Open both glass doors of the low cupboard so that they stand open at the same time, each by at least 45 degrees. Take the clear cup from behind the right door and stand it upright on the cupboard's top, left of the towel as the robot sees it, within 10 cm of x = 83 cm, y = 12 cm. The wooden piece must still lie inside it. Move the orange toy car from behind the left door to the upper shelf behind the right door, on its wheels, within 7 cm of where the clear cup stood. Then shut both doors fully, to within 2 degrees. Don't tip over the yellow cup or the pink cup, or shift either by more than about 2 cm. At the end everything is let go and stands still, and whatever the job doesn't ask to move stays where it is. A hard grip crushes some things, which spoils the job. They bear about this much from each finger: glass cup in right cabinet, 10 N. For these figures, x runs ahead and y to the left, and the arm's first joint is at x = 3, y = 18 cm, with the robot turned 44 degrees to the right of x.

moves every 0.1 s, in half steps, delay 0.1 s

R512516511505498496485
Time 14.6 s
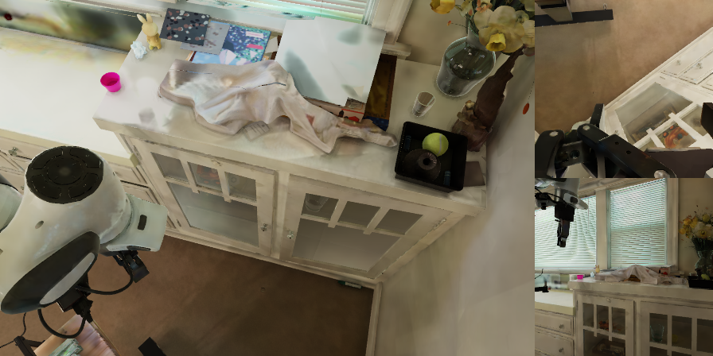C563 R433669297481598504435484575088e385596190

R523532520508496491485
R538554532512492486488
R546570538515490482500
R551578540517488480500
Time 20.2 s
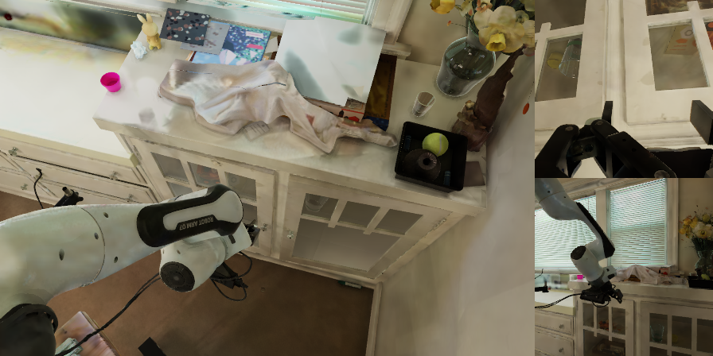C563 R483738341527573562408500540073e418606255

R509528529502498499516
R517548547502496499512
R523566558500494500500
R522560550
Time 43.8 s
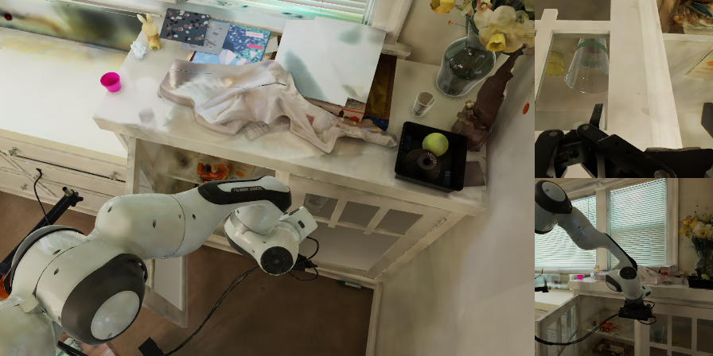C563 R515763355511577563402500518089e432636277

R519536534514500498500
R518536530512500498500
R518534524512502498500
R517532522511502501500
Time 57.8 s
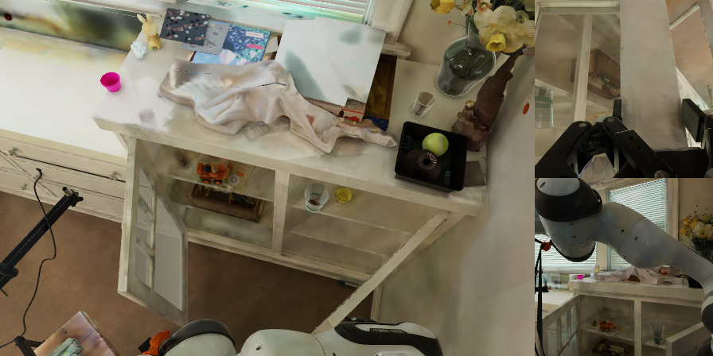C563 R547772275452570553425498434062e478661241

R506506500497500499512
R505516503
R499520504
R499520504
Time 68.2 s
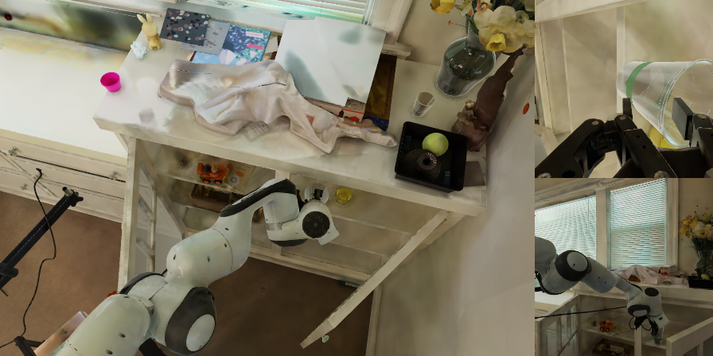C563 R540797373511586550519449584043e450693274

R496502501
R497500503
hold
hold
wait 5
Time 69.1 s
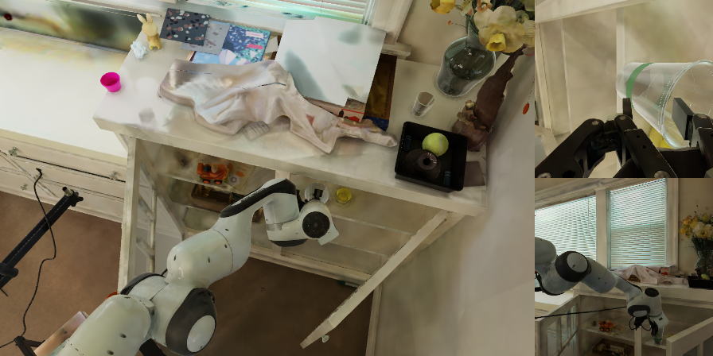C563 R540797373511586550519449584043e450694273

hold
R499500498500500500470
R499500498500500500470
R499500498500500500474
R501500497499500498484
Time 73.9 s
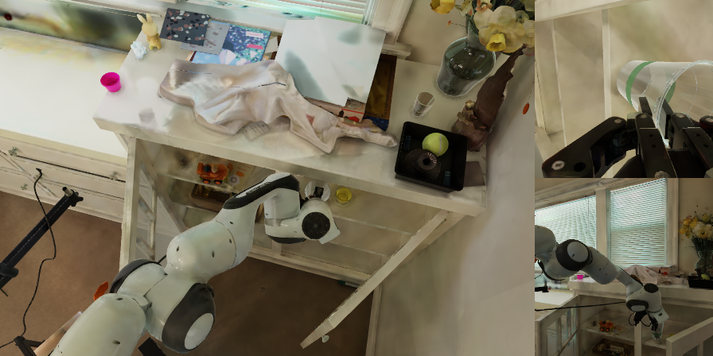C563 R540790373512584553519446582013e451682276

hold
R496496493
R492494482497498499500
R483486461496496499500
R474478445494494500500
R460466433494494500500
R448456422494494500500
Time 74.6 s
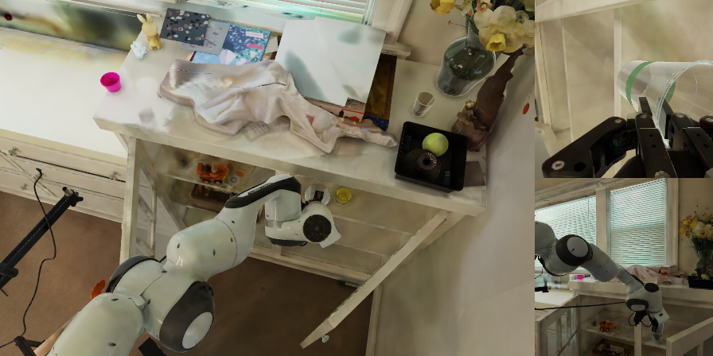C563 R539789368511586551518448584013e451677276

R453462437
R436448430496496499500
R423438422495496497500
R405422413495496497500
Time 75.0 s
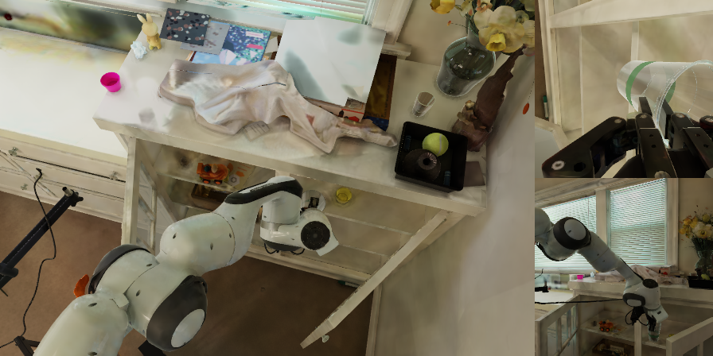C563 R534785360507587548517451586013e449662277

R391406409493496498500
R380390419495494497500
R409412439497496497500
R408406448497496497500
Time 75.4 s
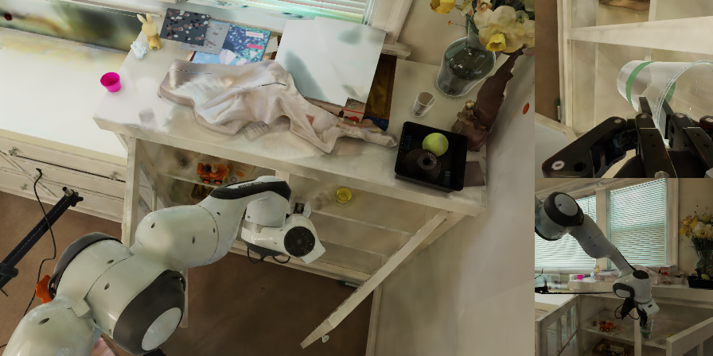C563 R520774351505589546514454588013e443643275

R408402462498494494500
R402390470498490494500
R398378484499488492500
R399370492499486492500
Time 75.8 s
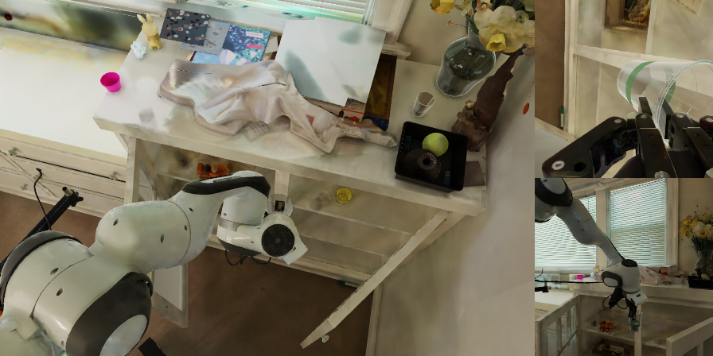C563 R505762348501589545510455589013e435627270

R403368498499488492500
R407368498498490494500
R410370501498490494500
R413372503500490494500
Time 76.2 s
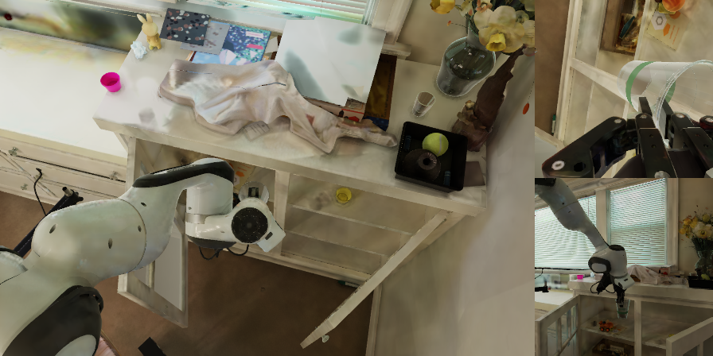C563 R490747349498589545502455589013e426614263

R411372505503490495500
R411372510503492495500
R410376514503492495500
R406378520503490497500
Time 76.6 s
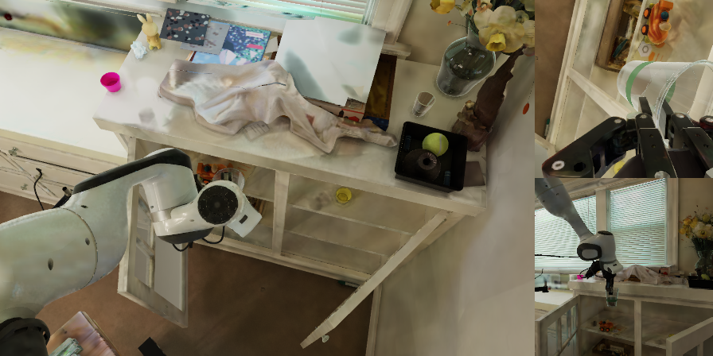C563 R472728352495590544493456590013e417603250

R402384527503490497500
R402388534504488499500
R400394540504488499500
R398398547506488500500
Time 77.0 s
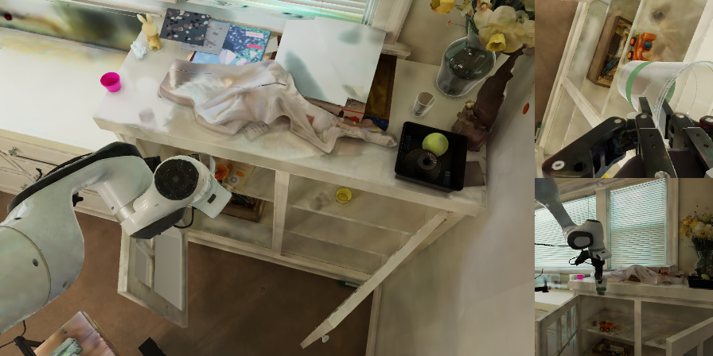C563 R454713356492590542485457589013e413597239

R410412548506490500500
R419424549506492500500
R432434549504492499500
R460448544
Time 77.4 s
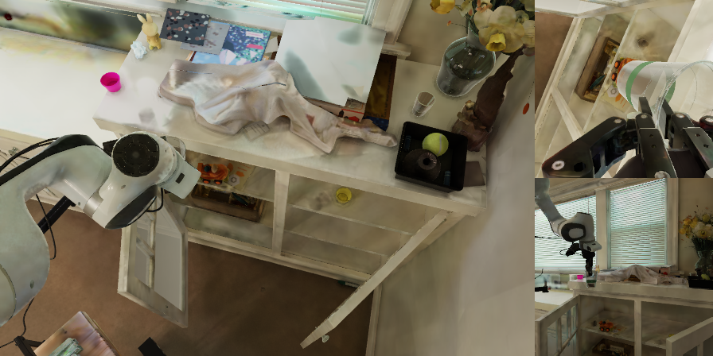C563 R438703360488590542478456587013e411595233

R463450554504496499500
R459448563504496501500
R450444573504494501500
R462452567
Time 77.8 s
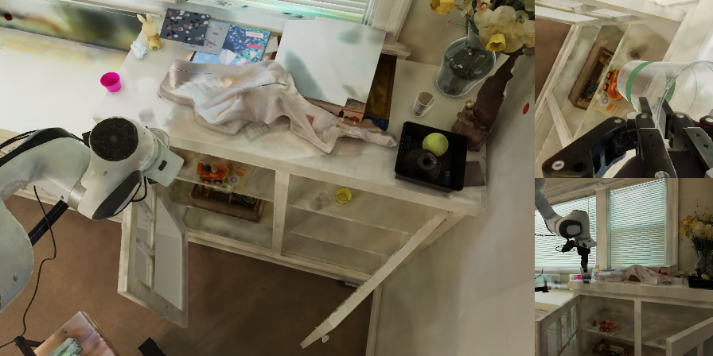C563 R429698364486590542474456586013e410594232

R465460581
R471468593504500499500
R468472609503498497500
R477478598
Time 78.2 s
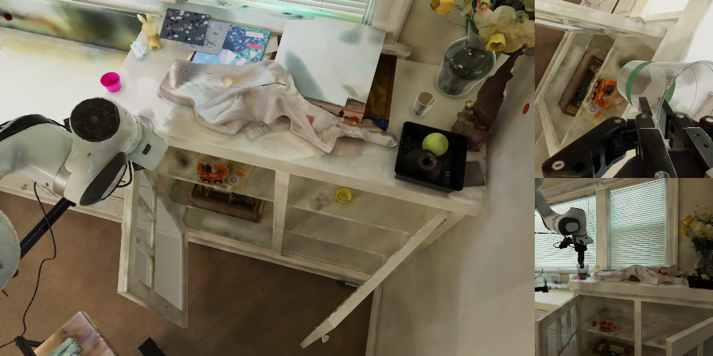C563 R421693370484590542472455585013e408595234

R484486608
R489492617
R491494631
R496494613
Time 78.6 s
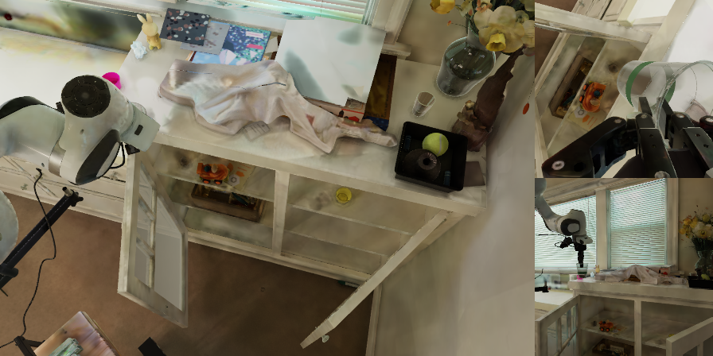C563 R416691379484590541470456584013e407597241

R495498617e498548591
R496500619e500554592
R498498612
R504508606
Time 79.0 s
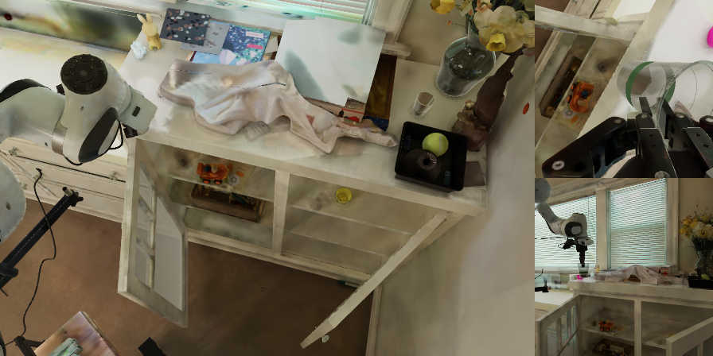C563 R413692390485590541469456584013e406602250

R507518594
R509520581
R508524565
R509522554
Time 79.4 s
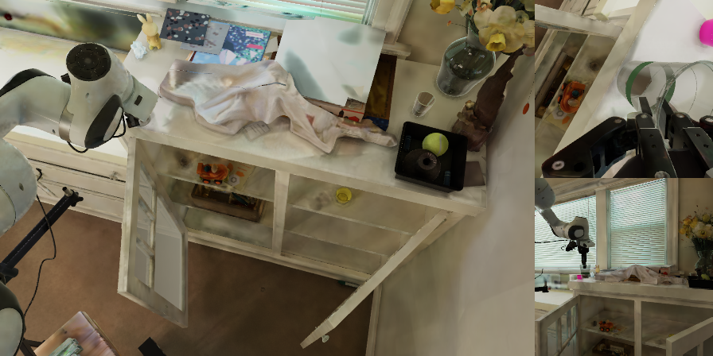C563 R412695398485590541469456585013e405606258

R508516546
R509512541505504503500
R508510539507504502500
R508510539507504502500
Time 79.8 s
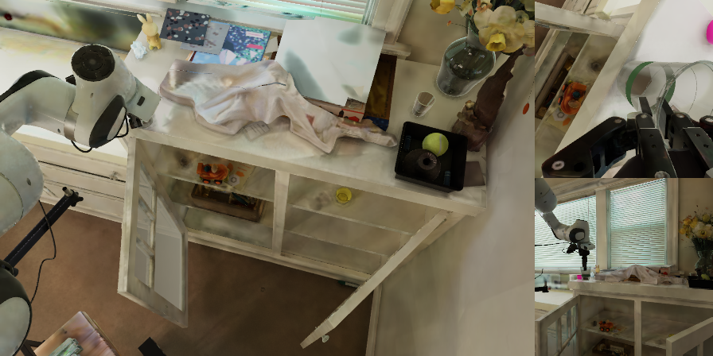C563 R412699399485591540469458585013e405609260

R508508539507504502500
R508508539509504501500
R508508539509504501500
R508504539509504501500
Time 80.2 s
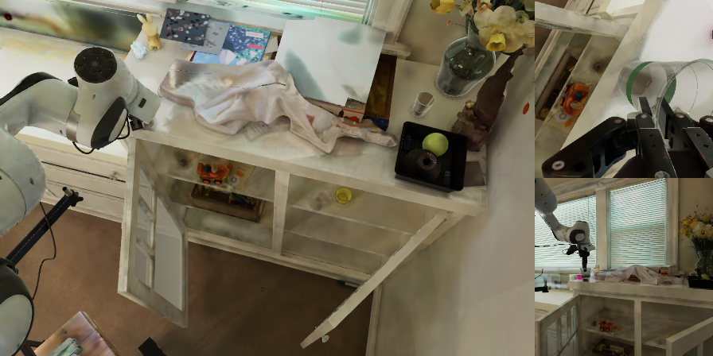C563 R412701399485591539469458586013e405609261

R508502539509504501500
R508498539509504501500
R508496539509504503500
R508496539509504503500
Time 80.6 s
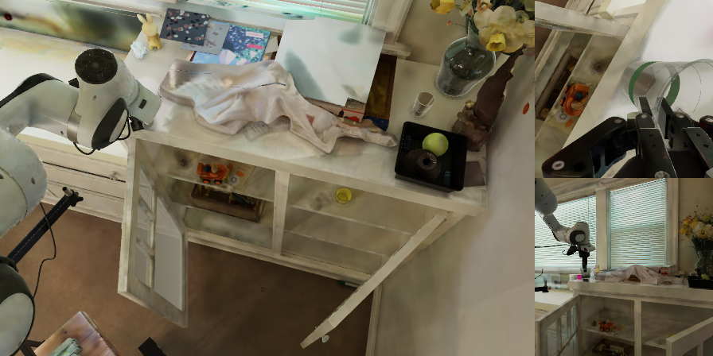C563 R412702399485591539469459586013e405610262

R508496539509504503500
R507498536507502502500
R504500526
R501500516
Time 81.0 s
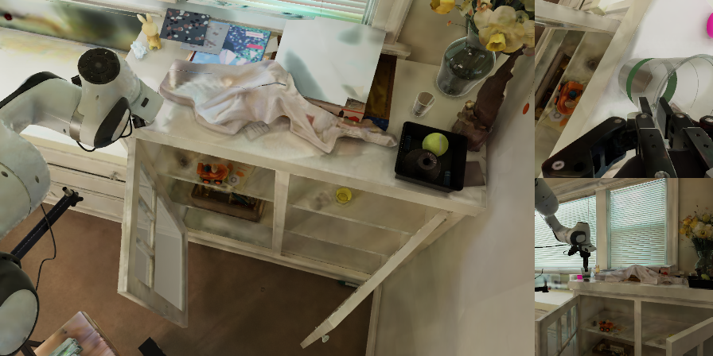C563 R413701403486590541471456585013e406611263

R498500507
hold
hold
R498500494
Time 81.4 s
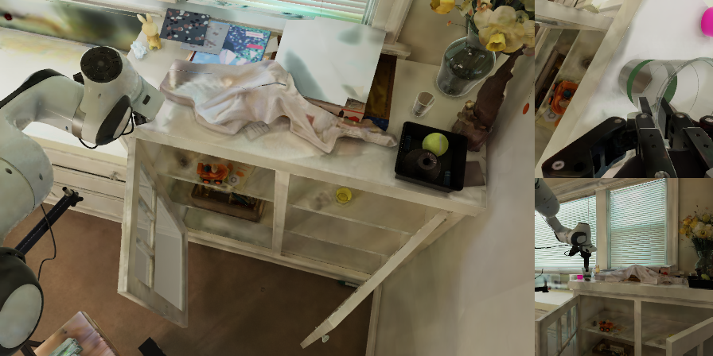C563 R413701405485589543471455584013e406612264

R500500494
R500500494
R500500494
R500500494
R500500494
R500500494
R500500494
R500500494
R500500494
R501498496
R499498496
R499496496
